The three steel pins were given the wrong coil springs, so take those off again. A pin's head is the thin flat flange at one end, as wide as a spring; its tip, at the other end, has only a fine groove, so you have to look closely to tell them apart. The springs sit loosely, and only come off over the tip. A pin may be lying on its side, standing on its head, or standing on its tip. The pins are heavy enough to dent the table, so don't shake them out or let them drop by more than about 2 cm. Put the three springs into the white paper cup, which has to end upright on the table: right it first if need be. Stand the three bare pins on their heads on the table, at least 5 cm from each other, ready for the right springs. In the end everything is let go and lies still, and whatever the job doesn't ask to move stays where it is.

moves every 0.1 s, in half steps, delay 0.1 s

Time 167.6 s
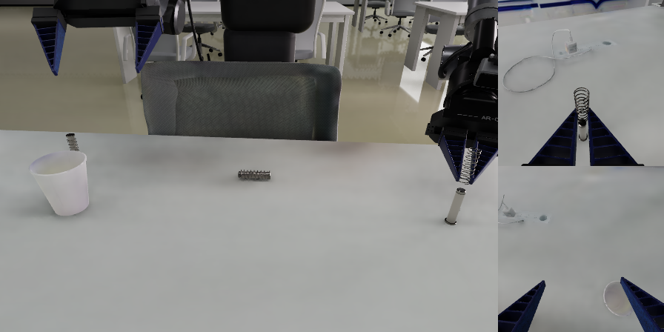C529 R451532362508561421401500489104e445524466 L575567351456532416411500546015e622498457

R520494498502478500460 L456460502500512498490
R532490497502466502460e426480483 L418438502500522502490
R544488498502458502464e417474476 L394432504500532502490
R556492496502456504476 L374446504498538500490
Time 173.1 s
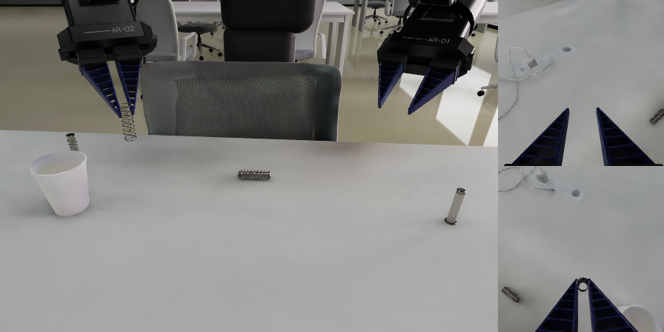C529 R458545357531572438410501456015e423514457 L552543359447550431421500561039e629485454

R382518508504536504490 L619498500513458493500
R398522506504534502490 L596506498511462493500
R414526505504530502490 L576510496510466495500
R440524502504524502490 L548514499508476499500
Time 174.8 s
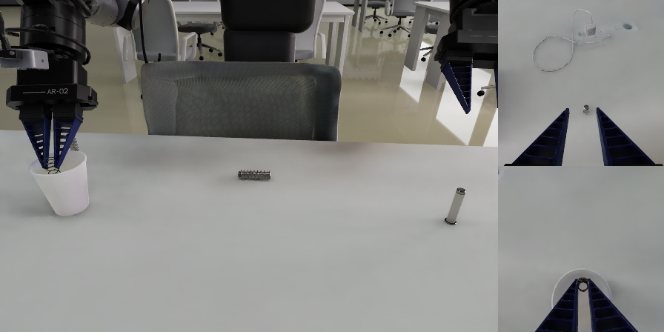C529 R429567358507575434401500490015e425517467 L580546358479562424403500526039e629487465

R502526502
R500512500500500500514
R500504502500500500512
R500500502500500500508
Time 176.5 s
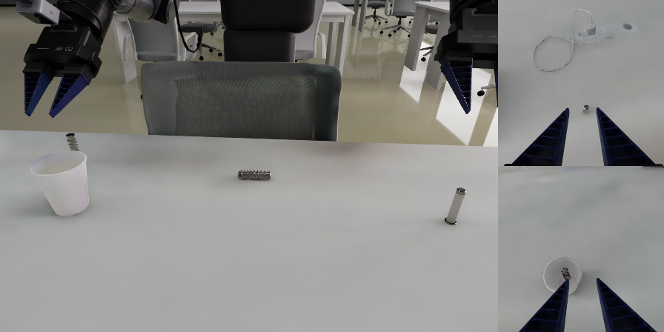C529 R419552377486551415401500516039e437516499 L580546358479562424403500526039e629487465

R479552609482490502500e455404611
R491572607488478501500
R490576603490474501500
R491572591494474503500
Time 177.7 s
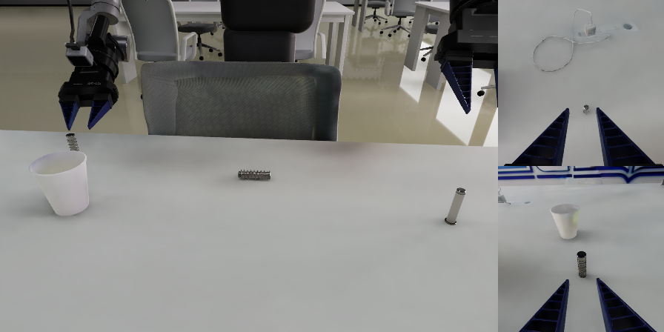C529 R414573412510531405401500490039e413491514 L580546358479562424403500526039e629487465

hold
R502510482
R504522463
R506526457
R504528459
R505524467
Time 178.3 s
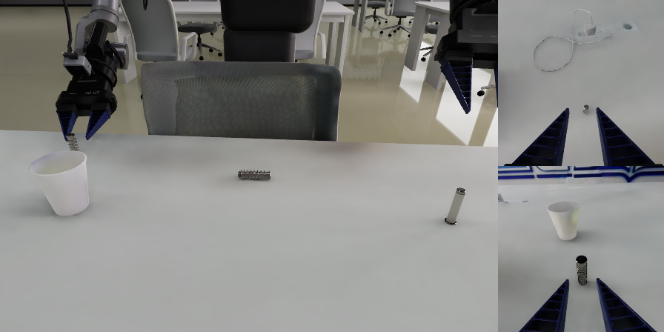C529 R414577406510531405401500489039e413496510 L580546358479562424403500526039e629487465

R503518474
R502512484
R501508488
R502506496502500500460
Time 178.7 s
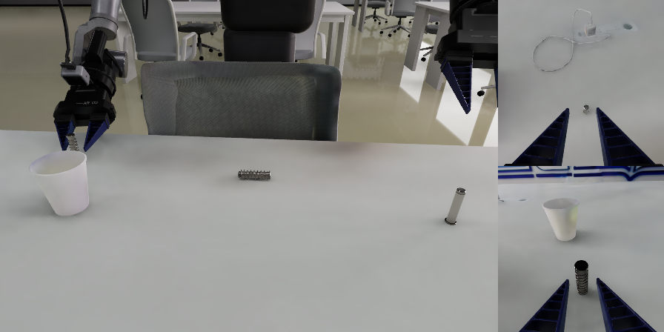C529 R415580401510531405401500489039e414500505 L580546358479562424403500526039e629487465

R502502500502500500460
R502500500500500500476
R500500500500500502485
R500500500500500500485
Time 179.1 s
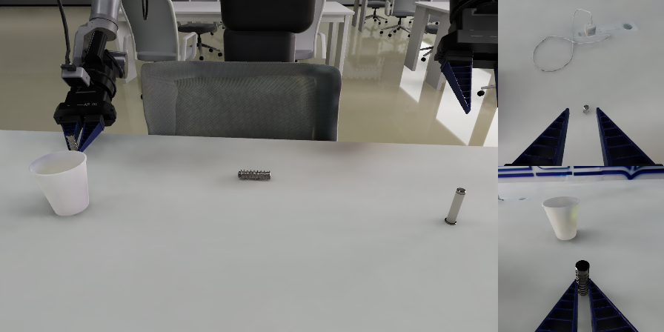C529 R415581400510532406401500489015e414500505 L580546358479562424403500526039e629487465

R500500500500500500485
hold
hold
R500488500506500501490
R500474500512500501490
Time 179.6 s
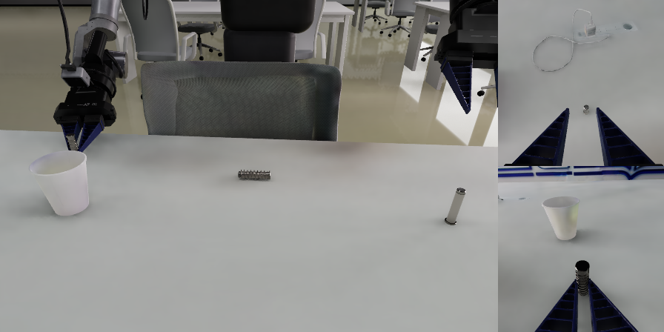C529 R415581400510533406401500489015e413499506 L580546358479562424403500526039e629487465

R496472500526500503490
R494482501543502504490
R494484497547502503490
R492488497545500504490
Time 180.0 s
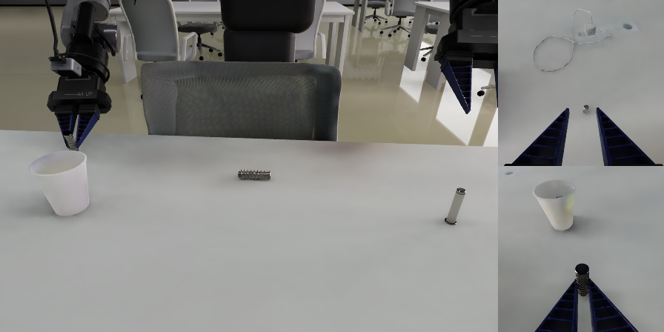C529 R413578402508556418400500491015e409491508 L580546358479562424403500526039e629487465

R490492497545500506490
R487494495545500506490
R489494493545500504490
R487498495547500505490
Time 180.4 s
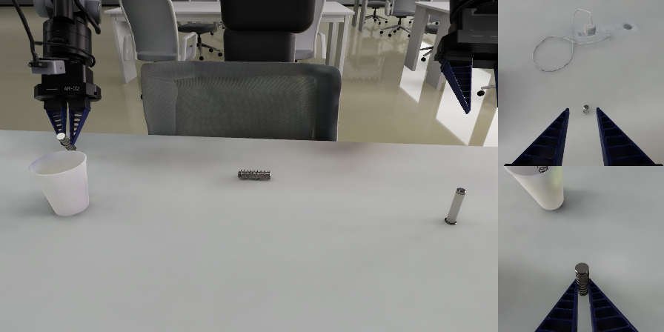C529 R410579403504582443400500492015e400486498 L580546358479562424403500526039e629487465

R489502495547500505490
R485504495547500503490
R485506495547500503490
R485508493547500505490
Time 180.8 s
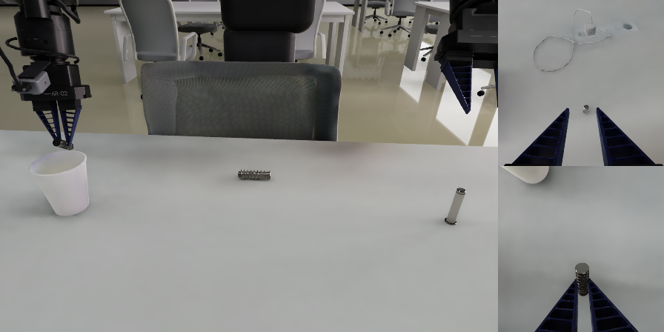C529 R408580404502597476400500493015e395486476 L580546358479562424403500526039e629487465

R493514493549502503490
R495516494549502503490
R497514494541502504490
R497512494534502503490
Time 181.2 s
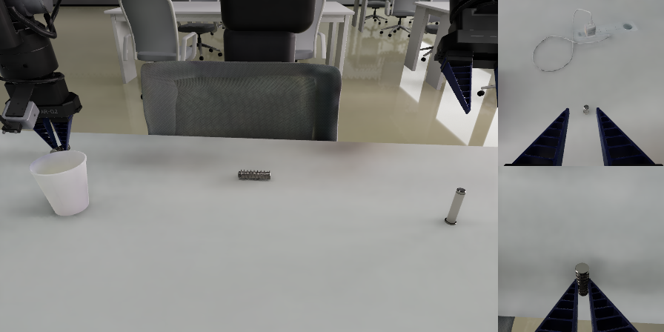C529 R406583404499599511400500493015e401491453 L580546358479562424403500526039e629487465

R498510498528502501490
R498506498520502502490
R498504498512502503490
R500502498506502501490
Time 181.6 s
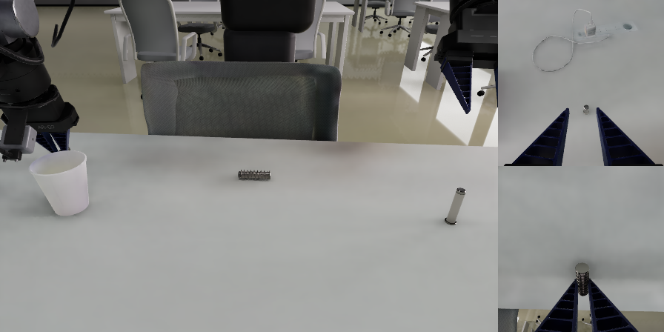C529 R406585404498596529400500494015e410494439 L580546358479562424403500526039e629487465

R500500500504500500514
R500500500502500500514
R500500500500500500511e496490496
Re494490497
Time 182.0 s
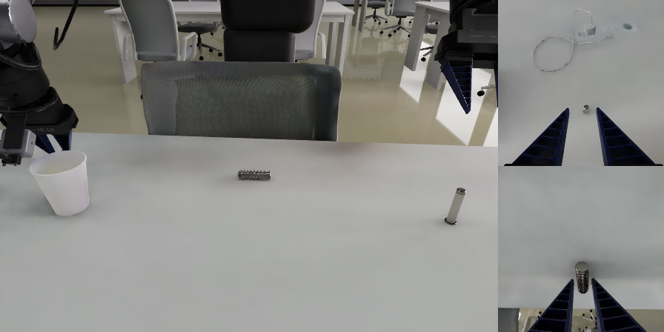C529 R406585404498595532400500494027e411494436 L580546358479562424403500526039e629487465

R496498498
hold
hold
hold
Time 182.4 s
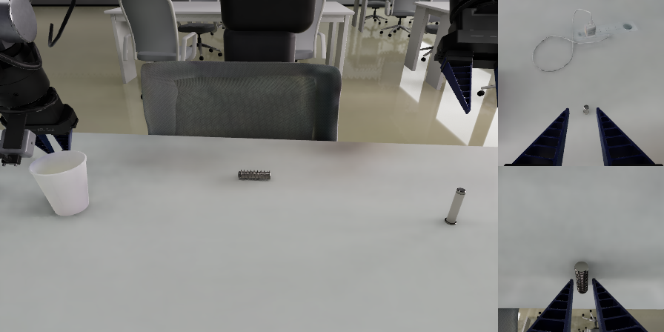C529 R406585404498595532400500494028e411493436 L580546358479562424403500526039e629487465

hold
R498500500488500499500
R500502500476500498500
R501502506466500497500
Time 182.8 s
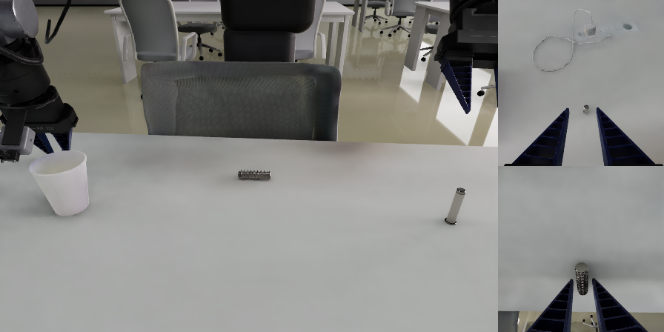C529 R406585403498597525400499495028e407492441 L580546358479562424403500526039e629487465

R505502506457498496500
R503500510453498497500
R505498510453498497500
R505498512455498496500
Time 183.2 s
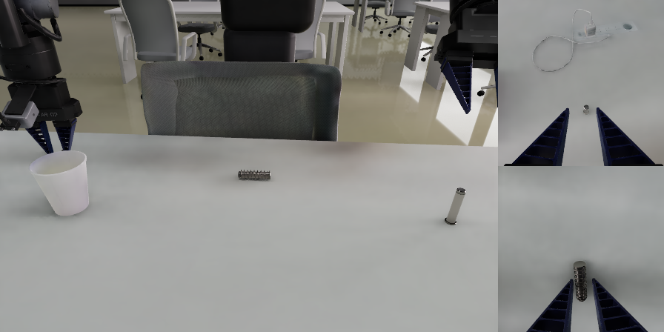C529 R405585403500600493400499495028e396487462 L580546358479562424403500526039e629487465

R505498512457498496500
R505498512457498496500
R503500512455500496500
R503502514455500496500
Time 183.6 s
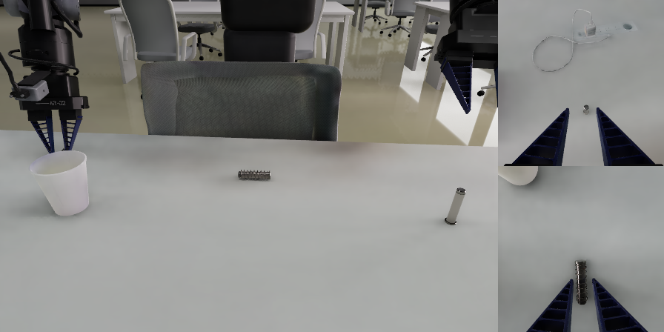C529 R406584403502591459400499494028e394483482 L580546358479562424403500526039e629487465

R505504514457502496500
R501504512457502496500
R497504512455502496500
R495506515455502496500
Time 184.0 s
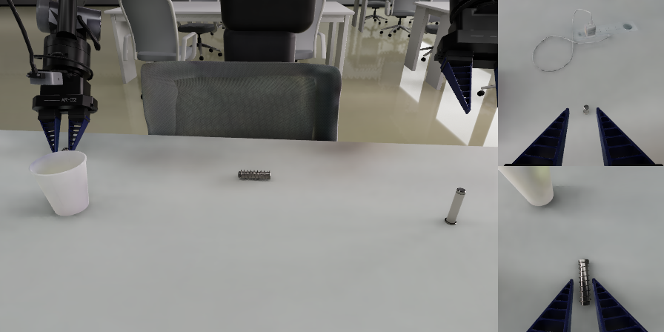C529 R407584403504572430400499493028e401487500 L580546358479562424403500526039e629487465

R495508513457502496500
R497510512468502497500
R499510510476502498500
R500504502488500499500
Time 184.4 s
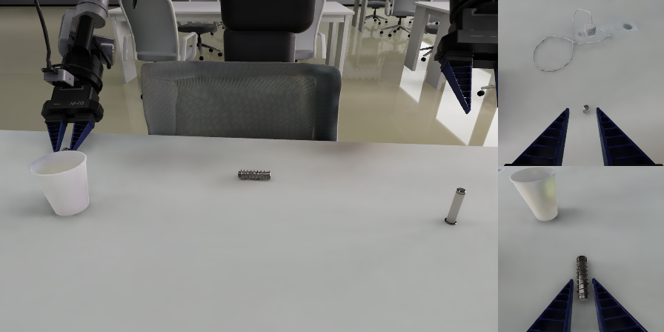C529 R406584405505548413400500494028e410494507 L580546358479562424403500526039e629487465

R498506504
hold
hold
hold
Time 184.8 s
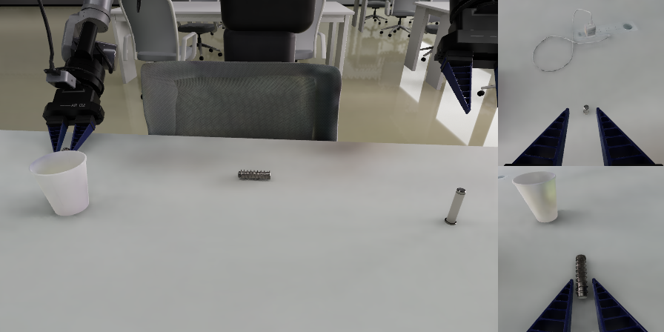C529 R406585405505546411400500494028e411496507 L580546358479562424403500526039e629487465

hold
R504500500
R504500502
R502498502498500500472
R502500502498500500472
R500502502500500500486
R500502502502500500486
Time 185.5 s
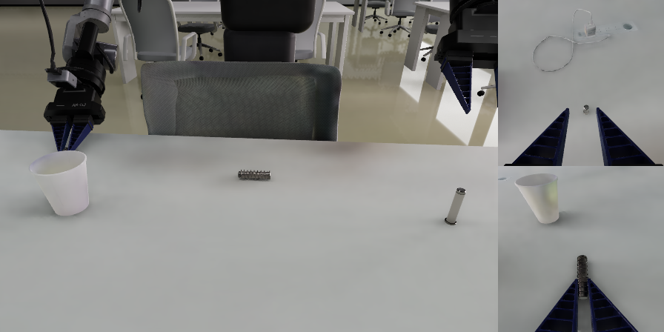C529 R406585405505545411400500494015e412496507 L580546358479562424403500526039e629487465

R500502502500500500486
hold
hold
hold
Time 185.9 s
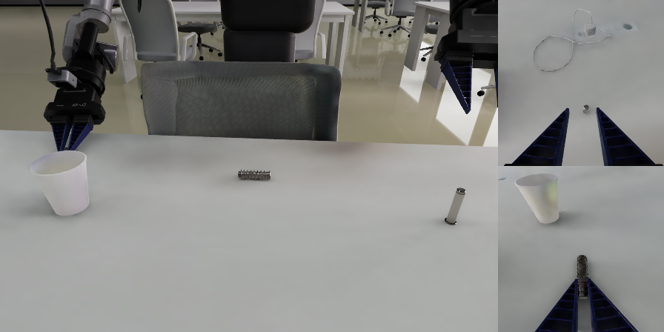C529 R406585405505545411400500494015e411496507 L580546358479562424403500526039e629487465

hold
R477498494498480500490
R457494490496460500490
R455496490511460507490
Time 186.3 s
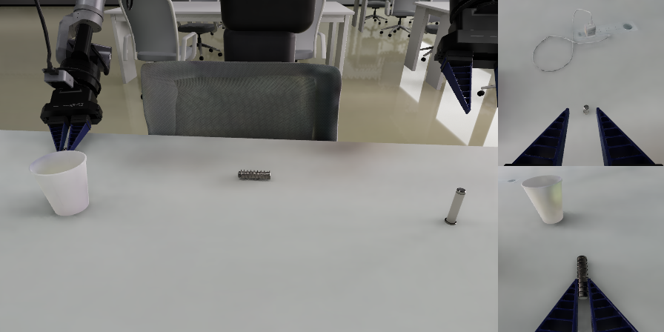C529 R404584405515543411401501484015e406493501 L580546358479562424403500526039e629487465

R477500494525468510490
R493490489527472509490
R497490490527474511490
R501490490527476513490
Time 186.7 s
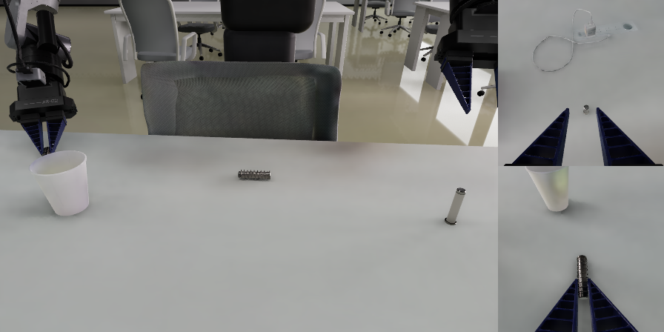C529 R399583403530559425407500462015e393481485 L580546358479562424403500526039e629487465

R503488488527476513490
R505488487528474515490
R505488485526474518490
R505488485524474518490
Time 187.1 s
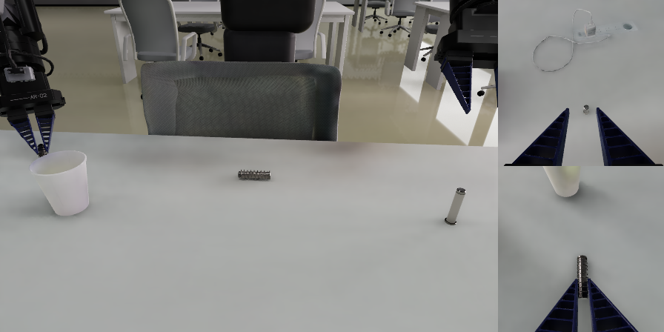C529 R399582401534577445415500447015e389468470 L580546358479562424403500526039e629487465

R504488483524476518490
R504488483522476518490
R506488481522474520490
R506488481522474522490
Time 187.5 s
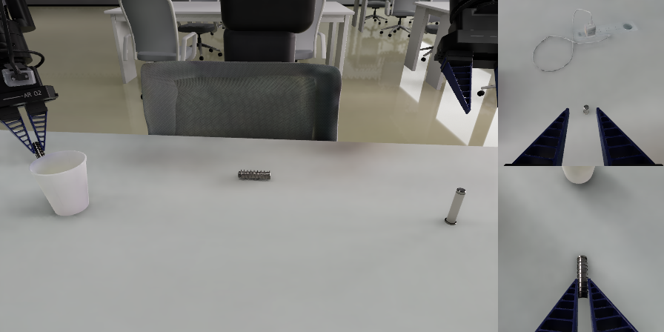C529 R399580399530589466426500433015e390459456 L580546358479562424403500526039e629487465

R510488481520474522490
R509490485518476522490
R509490487518476522490e516496460
R509492489518476524490e517504466
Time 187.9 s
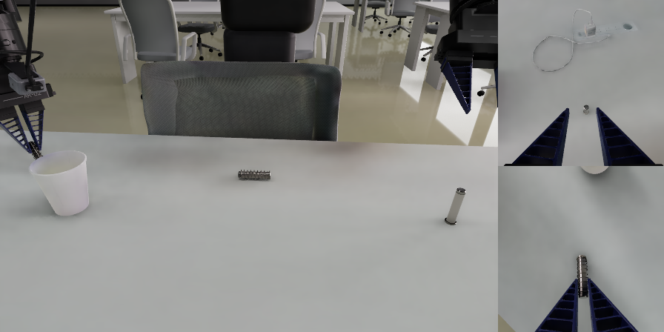C529 R399579396518597485439499421015e394455444 L580546358479562424403500526039e629487465

R513492487516476524490
R513494489516474524490
R509494491515476527490
R511494493513476527490e521518468
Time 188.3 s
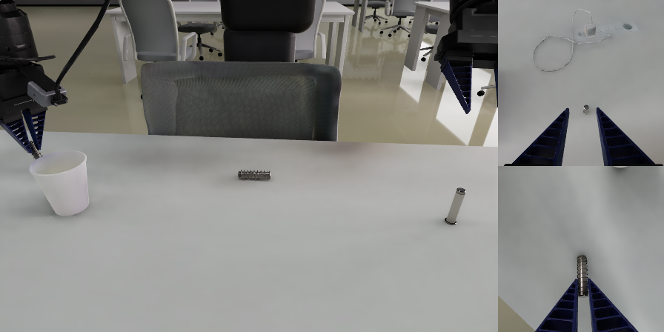C529 R400578394500600499454499411015e398456435 L580546358479562424403500526039e629487465

R513496493513476527490e521526472
R516500494511478527490
R516498494511476529490
R514498497509476529490
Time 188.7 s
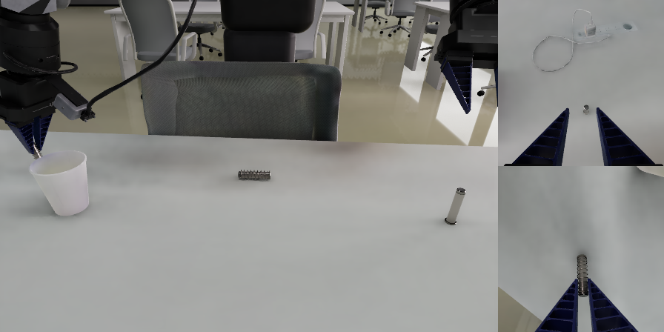C529 R402577393478597506470499405015e404460428 L580546358479562424403500526039e629487465

R512498497507476529490e528540477
R510500499507480525490e519546488
R514504503504488518490
R508492501503494510490
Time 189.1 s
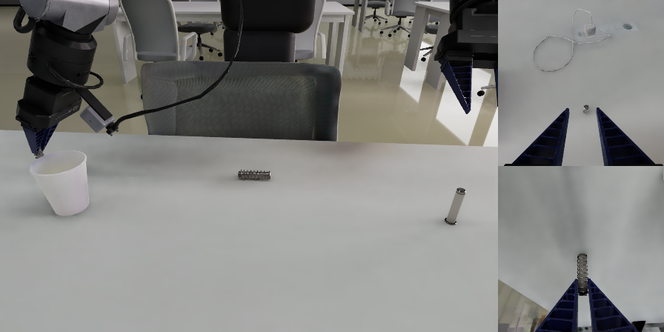C529 R404577392458590505486499401015e409465423 L580546358479562424403500526039e629487465

R502484502
R498466498
R498454502e479478514
R502450498e479476516
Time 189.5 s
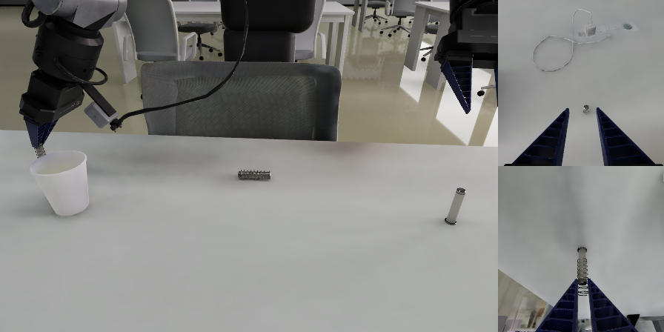C529 R404572393455589506487500401015e410464422 L580546358479562424403500526039e629487465

R504452500
R502450500
R502450498
R502470498
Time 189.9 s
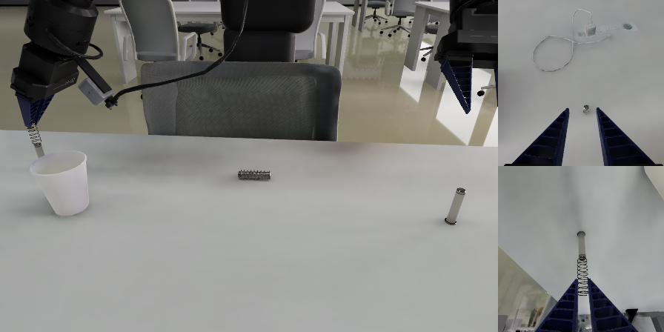C529 R404563393455589506487500401015e407459425 L580546358479562424403500526039e629487465

R502490498
hold
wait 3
R505476489499498494490
R510456479499496490490
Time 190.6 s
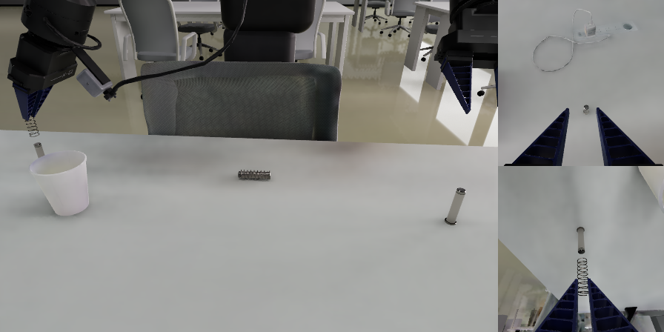C529 R404559392456589506488501401015e406457425 L580546358479562424403500526039e629487465

R523442445495496486490
R535440428497496486490
R550460415495498494490e550480453
R566486417498502504490e581496428
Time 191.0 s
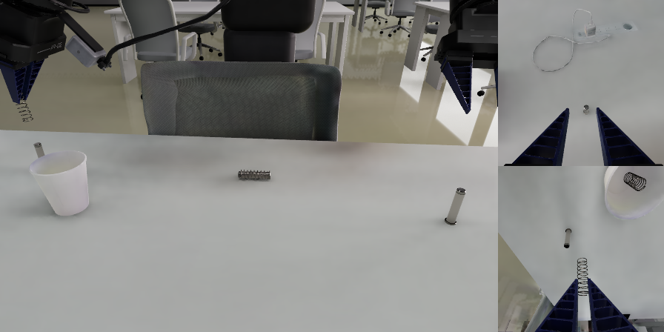C529 R410549382464593504491500400015e408452424 L580546358479562424403500526039e629487465

R562504432501502510490
R551514443499504512490
R532518463499504512490
R520518476501504510490
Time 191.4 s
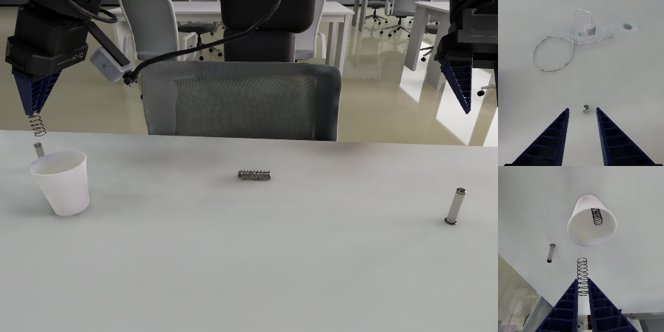C529 R423550368458591504490500401015e424454412 L580546358479562424403500526039e629487465

R503512490501504506490e533506485
R500506498e514494495
R496498496
hold
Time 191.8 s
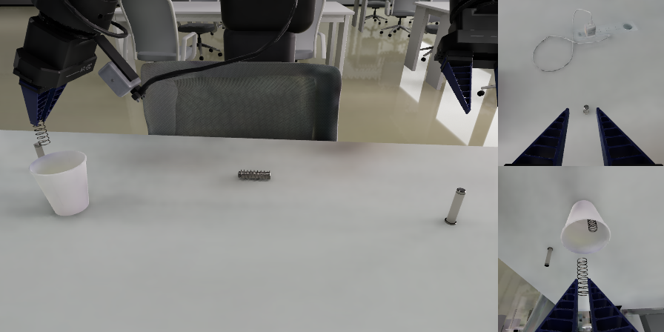C529 R424552366455589505488500401015e430457409 L580546358479562424403500526039e629487465

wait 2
R502522498
R502544498
R498566502
R496576502
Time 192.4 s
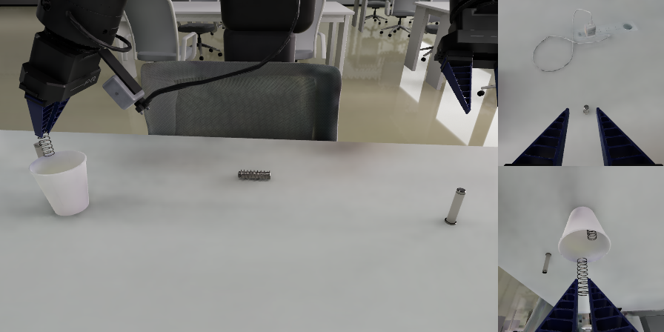C529 R425558366455589505488499401015e432460408 L580546358479562424403500526039e629487465

R498566504
R496550502
R496532500
R496524502
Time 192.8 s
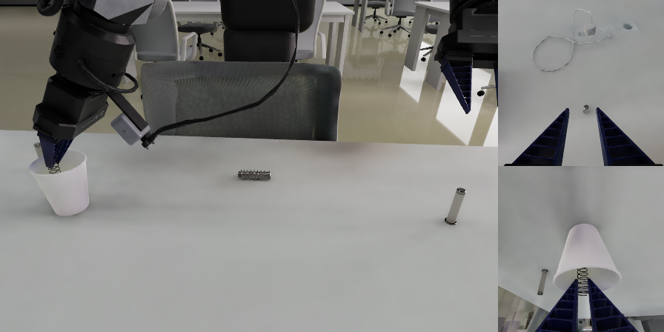C529 R425570366455589505488500401015e436468408 L580546358479562424403500526039e629487465

R498512500500500502514
R498504500500500502512
R498500500500500500508
Re494510505
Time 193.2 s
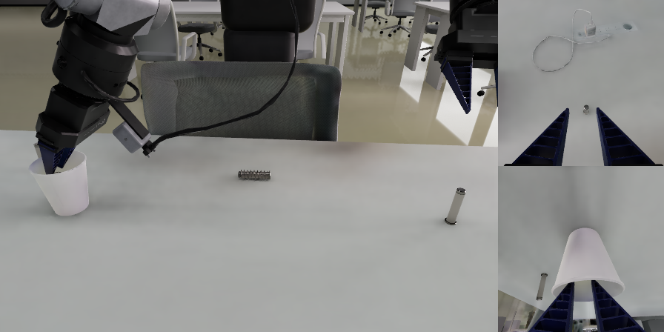C529 R425572366455589505488499401025e437471408 L580546358479562424403500526039e629487465

Re496510504
R502502504
hold
hold
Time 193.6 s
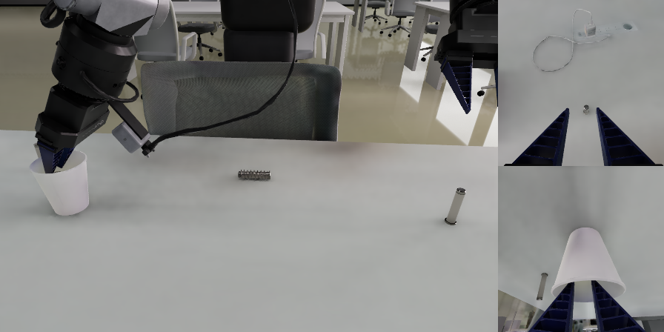C529 R425572366455589505488500401025e436471408 L580546358479562424403500526039e629487465

hold
hold
hold
hold
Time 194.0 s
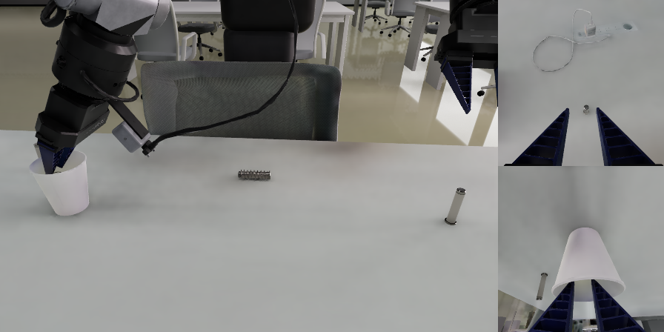C529 R425572366455589505488500401025e436471408 L580546358479562424403500526039e629487465

R500472500
R500444500
R513416507498498478514
R524404522496494458514
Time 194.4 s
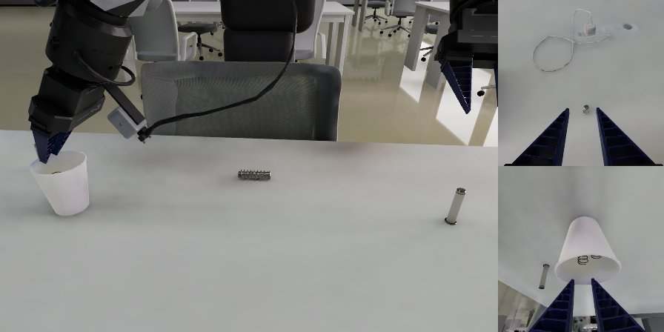C529 R425564367457590506488500401028e431465410 L580546358479562424403500526039e629487465

R519416532493494450508
R522440542493494448500
R517466549495496450500e412456585
R521484550495496448500e428472584
